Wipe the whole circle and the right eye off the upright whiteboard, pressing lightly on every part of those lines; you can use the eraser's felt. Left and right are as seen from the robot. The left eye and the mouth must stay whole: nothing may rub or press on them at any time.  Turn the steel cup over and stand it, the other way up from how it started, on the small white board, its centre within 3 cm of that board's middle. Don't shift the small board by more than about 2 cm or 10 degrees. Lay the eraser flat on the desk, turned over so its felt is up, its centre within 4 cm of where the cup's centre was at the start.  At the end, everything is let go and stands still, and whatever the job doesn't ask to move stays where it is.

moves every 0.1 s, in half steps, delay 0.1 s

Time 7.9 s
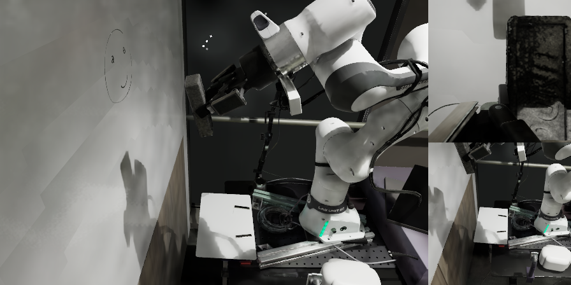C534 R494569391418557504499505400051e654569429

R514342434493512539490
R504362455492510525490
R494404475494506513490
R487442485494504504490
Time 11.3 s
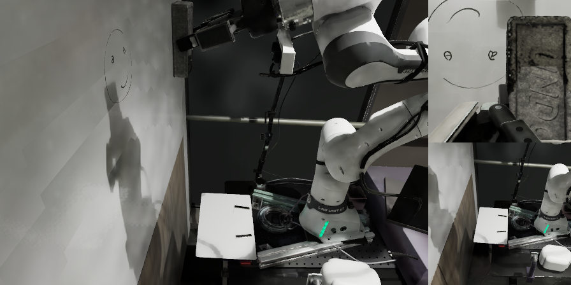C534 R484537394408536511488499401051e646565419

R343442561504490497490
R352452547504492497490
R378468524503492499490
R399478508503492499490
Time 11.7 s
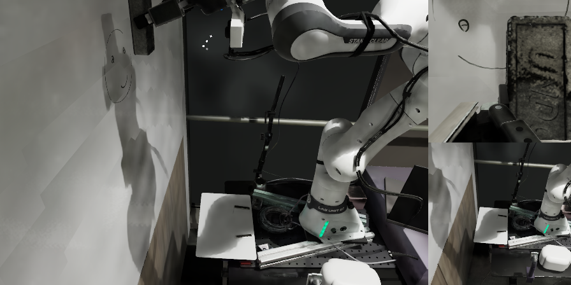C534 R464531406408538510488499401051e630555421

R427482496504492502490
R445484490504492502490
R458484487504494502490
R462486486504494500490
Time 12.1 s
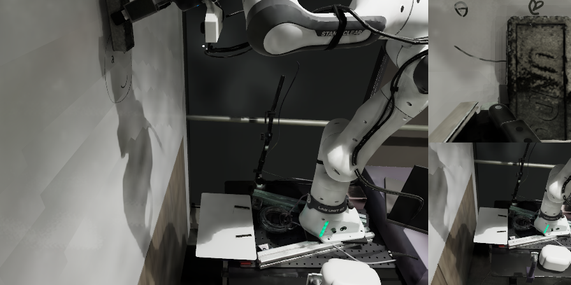C534 R455530408408538509490498401051e621551423

R468486487504494500490
R474488490504494500490
R478490490
R482492491
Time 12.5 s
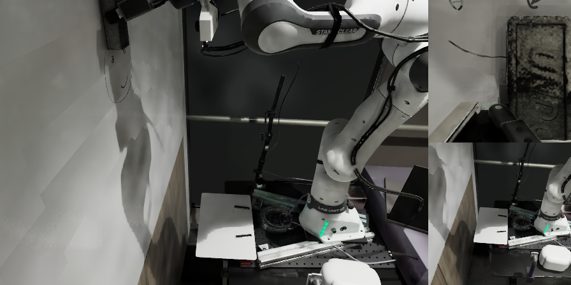C534 R452530408408538509490498401051e619551423

R483492490
R483492490
R485494490
R487496494
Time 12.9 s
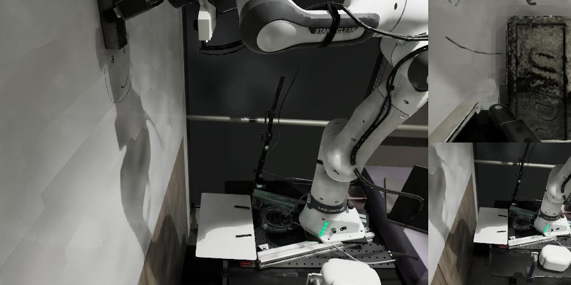C534 R452529407408538508491499400051e618550423

R488498497
R490498498
R490498498
R490498498
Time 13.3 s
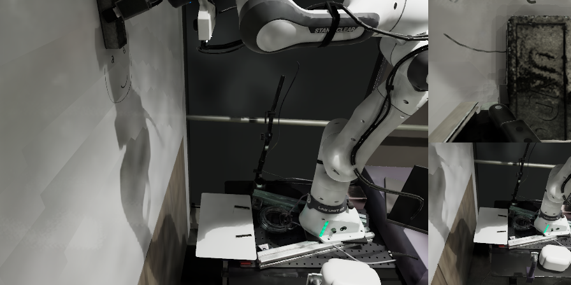C534 R452529407408538508492501400051e618550423

R490498498
R490498498
R490498498
R490498498
R490498498
R490498498
R511500496
R531500495
R535528459
R540556424
R535600426
R527632447
R518654484496508503490
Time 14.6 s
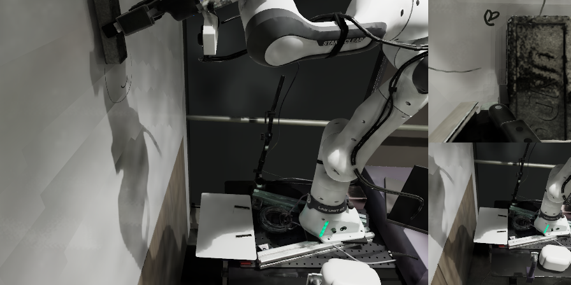C534 R453536396408539505495502400051e619551421

R514664507496508503490
R507620519496508503490
R503572521496508503490
R497528521496508505490
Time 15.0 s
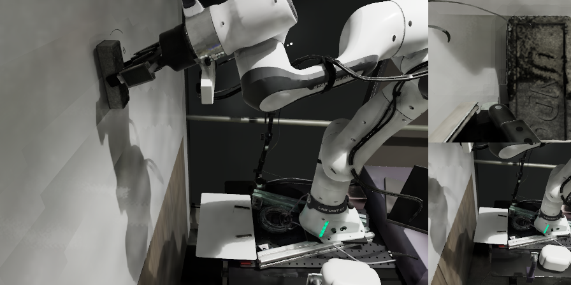C534 R452556393408539505495502400051e621553418

R490506517496508505490
R486504511496506505490
R483504508496504503490
R487502505495504502490
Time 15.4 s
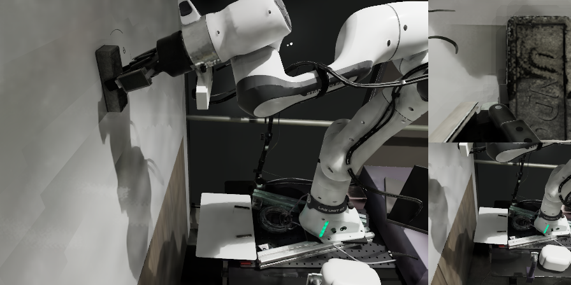C534 R450558395408538507493502400051e620553416

R486502507495502502490
R487502505495502502490
R488502506495502502490
R509502504495502502490
R532504502495502502490
R534540507495502502490
R535578514495502502490
R534612523495504502490
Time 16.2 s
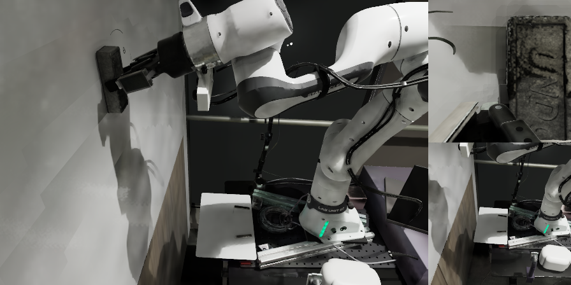C534 R451559394408538507494502400051e620553415

R531632528495504502490
R532636531496506503490
R530634534496508503490
R520592532496508503490
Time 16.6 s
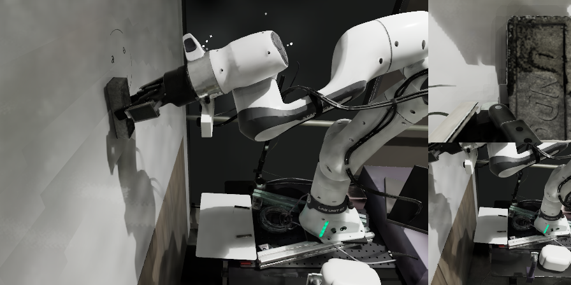C534 R452577396408539505495501400051e621554413

R509552528498508504490
R496518522497508505490
R487504518497506505490
R484502515496506503490
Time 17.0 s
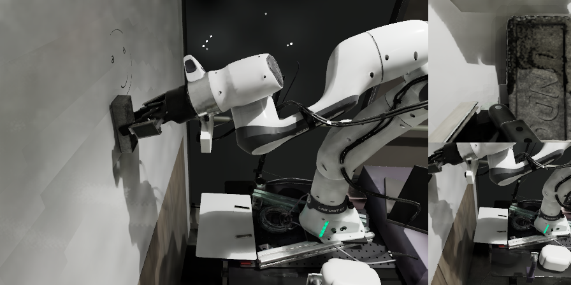C534 R451586398408539506494501400051e619555409

R481502511496504503490
R487502509
R487502509
R487502509
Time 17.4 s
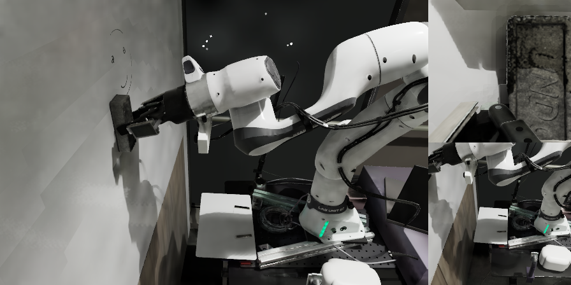C534 R450586399408538507493502400051e618555408

R489502508
R512502508
R533502505
R536518546
R536534588
R530536585
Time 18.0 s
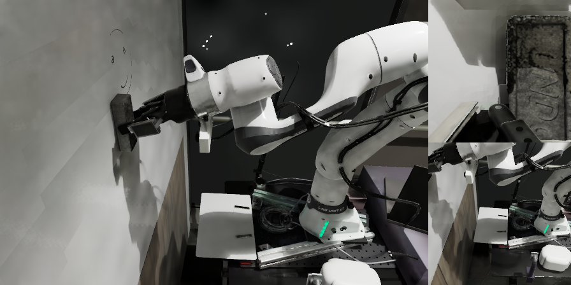C534 R451586400408538506493501400051e619555409

R526532561
R524522525
R522514506
R521510503
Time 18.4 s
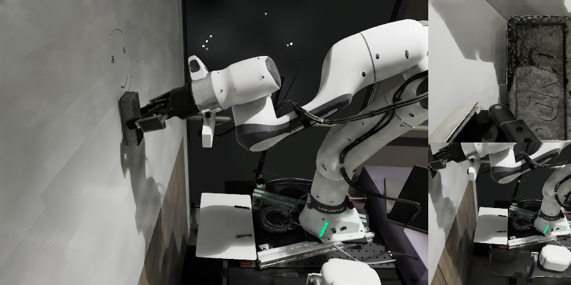C534 R452589409408537508492500400051e619554411

R519510507
R517508510
R514504509
R511500505
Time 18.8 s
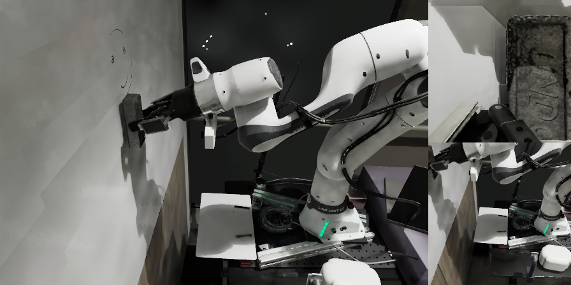C534 R453590409408538506493499400051e620554411

R505498503
hold
hold
hold
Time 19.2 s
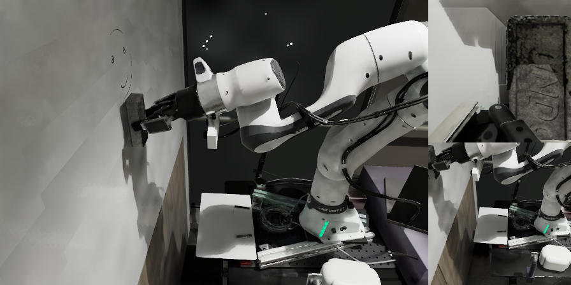C534 R455590409407537507492500400051e622555411

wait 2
R486500502
R475500501
R463500503
R454500498
R458498496
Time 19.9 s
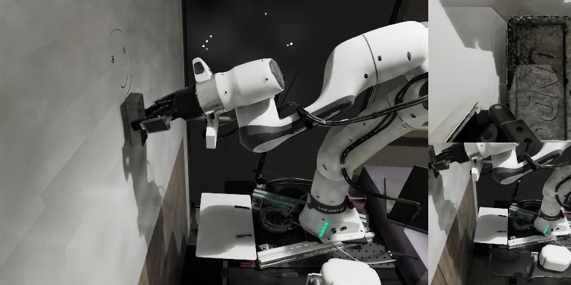C534 R454590410408537508492501400051e621555410

R466496493
R476494491
R483494490
R509496491
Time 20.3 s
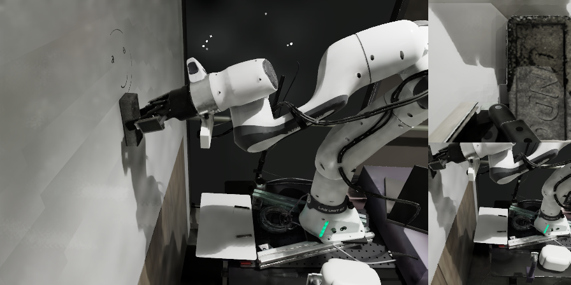C534 R451590411408537508492500400051e618554410

R532496489
R538498531
R545500579
R529504580
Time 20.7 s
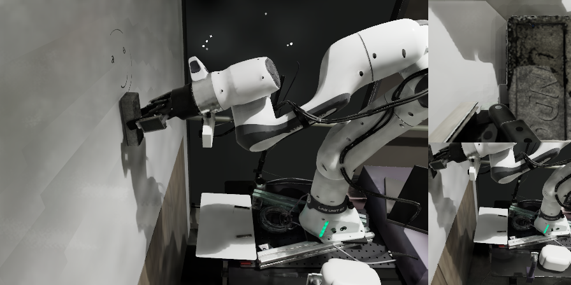C534 R452589411407537507493499400051e619554412

R510508553
R491510518
R480510500
R474508499
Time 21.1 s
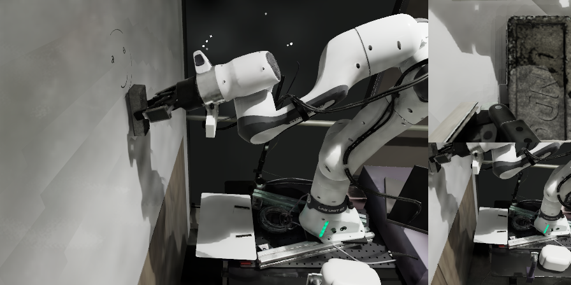C534 R453589420407537508491499400051e620553416

R469504501
R475500501
R482498500
R487498498
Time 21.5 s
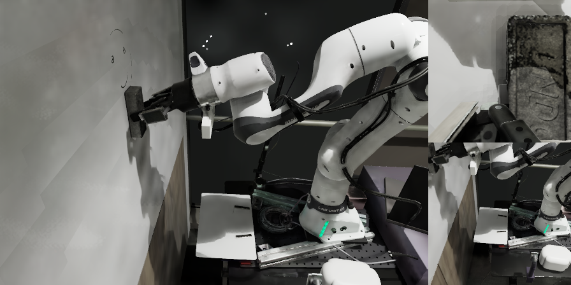C534 R451590420407537508491499400051e617552416

R487498498
R510498498
R533500496
R542484538
R549472583
R535478581
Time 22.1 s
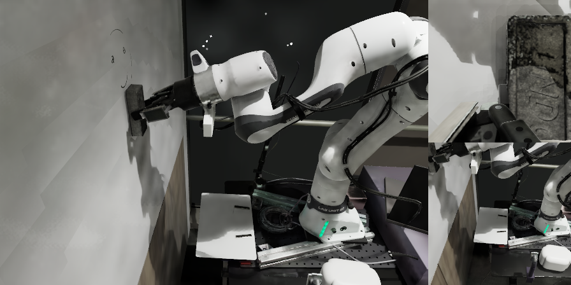C534 R452588422407536506493499400051e619552418

R515494553
R497510516
R486514498
R478512496
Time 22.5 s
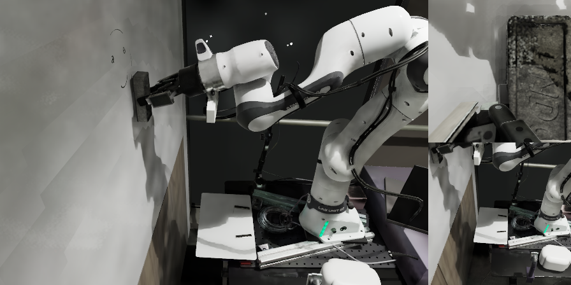C534 R454585431407536507492499400051e621551424

R475506497
R480504500
R487502500
R487502500
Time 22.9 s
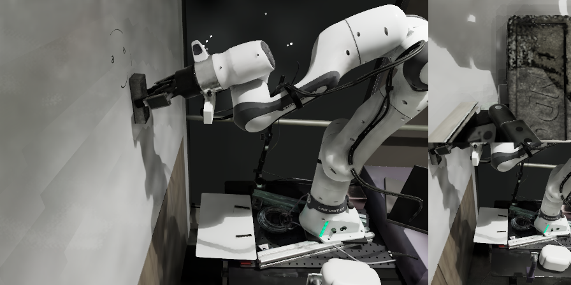C534 R452586431407537507492499400051e619551424

R489502499
R512502499
R533502496
R543470512
R552438527
R545408530
R533386520
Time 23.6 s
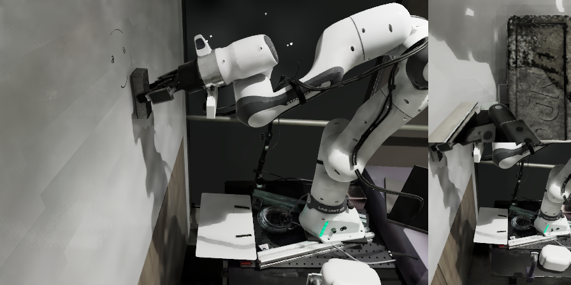C534 R454581433407536507493500400051e622551427

R518378509
R506378501
R504420497
R504460497496500494490
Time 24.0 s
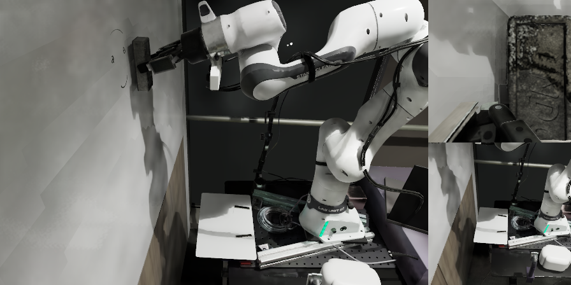C534 R456562435407535508492501400051e627552433

R505494498496498494490
R505508498496498494490
R504510495496498494490
R506510496496498494490
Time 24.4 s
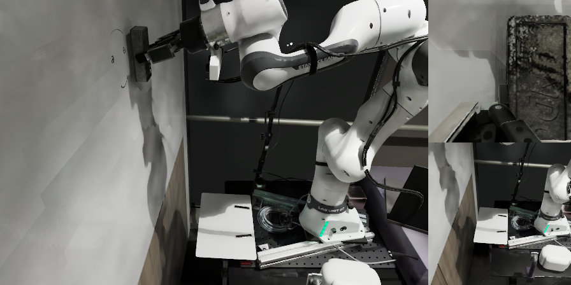C534 R456558435407535509491501400051e628552434

R506506496
R505502498
R504498500
R504498502
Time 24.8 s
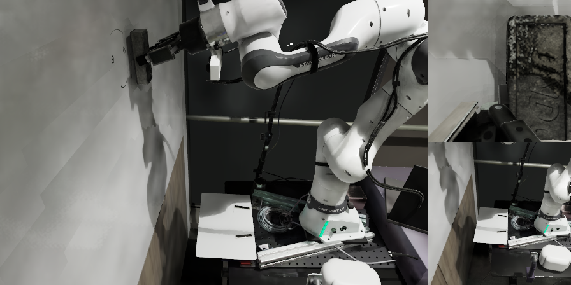C534 R456559435408538507492500400051e628552435

R504498502
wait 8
R488502501
R478502500
R466502502
R456500504
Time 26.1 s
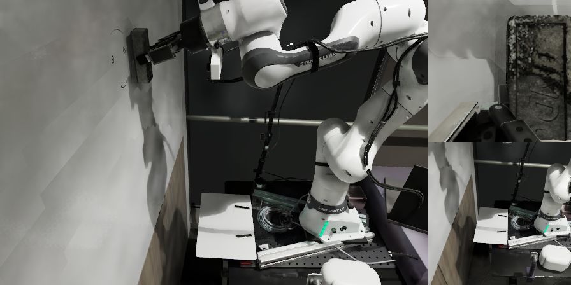C534 R456559435408538507492500400051e628552436

R459498503
R466496502
R474494503
R481492502
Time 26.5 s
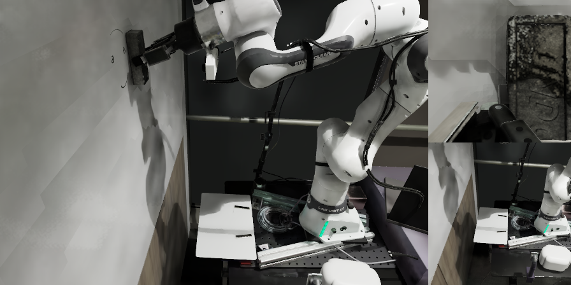C534 R453560435408539507492500400051e625551436

R506492501
R529492498
R536452488
R543416480
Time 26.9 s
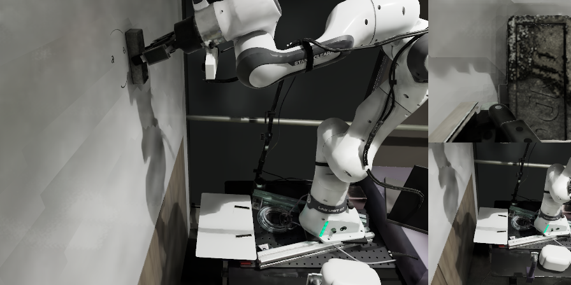C534 R454559435408538507492500400051e625551436

R530412446
R513418416
R490452427
R472480456
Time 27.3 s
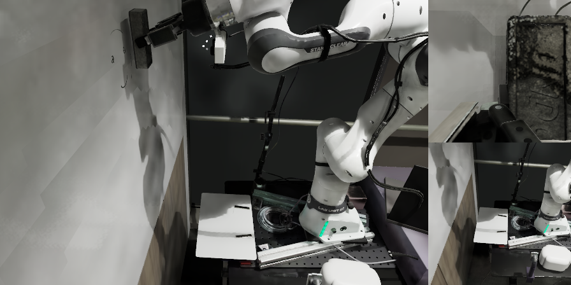C534 R459546428407537507494502400051e629553435

R458496491496504500490
R450502507496506500490
R450500507496506500490
R453496502495504502490
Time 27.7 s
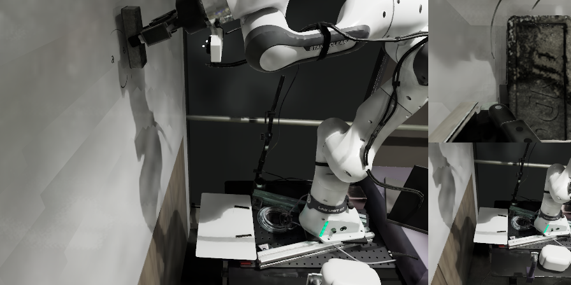C534 R456545425408538507494502400051e626552434

R465494499495504502490
R475492497496504505490
R484492497496504505490
R486492496496504505490
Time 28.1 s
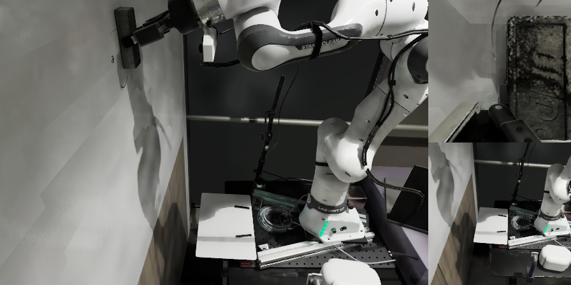C534 R452546425408539507493502400051e623551434

R509492495496502505490
R532494493496502505490
R539458488
R544424481
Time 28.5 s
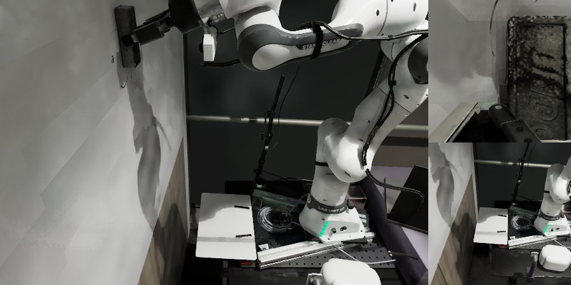C534 R453545425408538507493501400051e623551433

R532414455
R517414431
R494446442
R475476464
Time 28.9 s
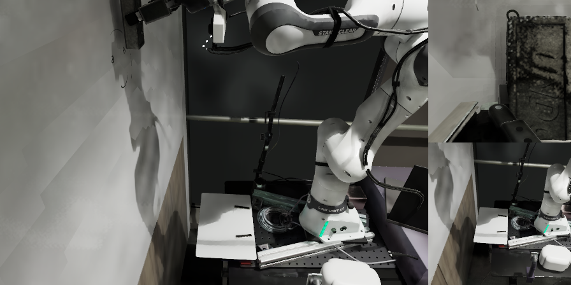C534 R458532419407536507493501400051e625552433

R460496492497504496490
R451502506497504496490
R455502507
R461498504
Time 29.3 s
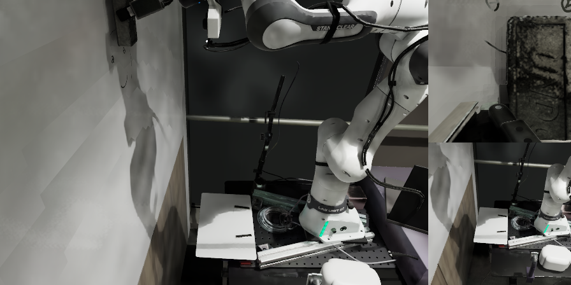C534 R455530416407537506494501400051e622551432

R473496501
R483494499
R487494500
R487496500
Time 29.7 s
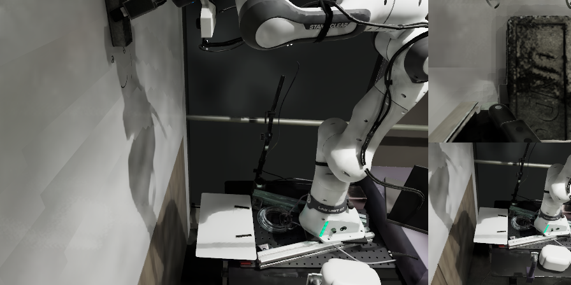C534 R452530416408538506493500400051e619550432

R516496499
R544496496
R595508463
R643524431
R685548390
R706566368
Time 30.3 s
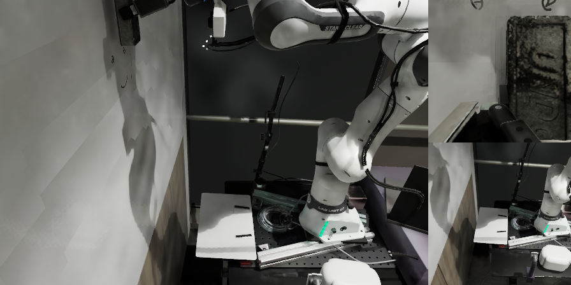C534 R461529409407537506494500400051e626552431

R714578360
R711584363498506499490
R649568418498508499490
R588548473497508501490
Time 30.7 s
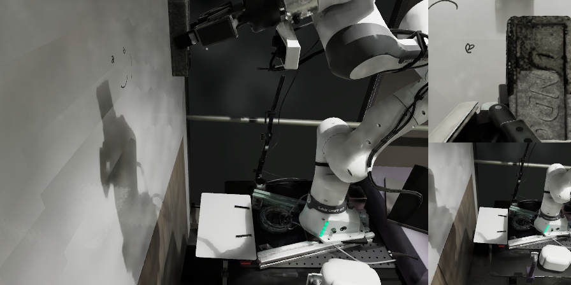C534 R490536383407537505495501400051e645562428

R533532514496506500490
R505524527496504498490
R498520523496504498490
R499516517
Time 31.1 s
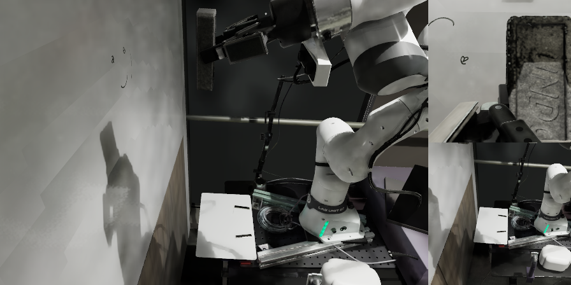C534 R497540380407537507493501400051e652567427

R501510512
R504504506
R505500504
R505498503
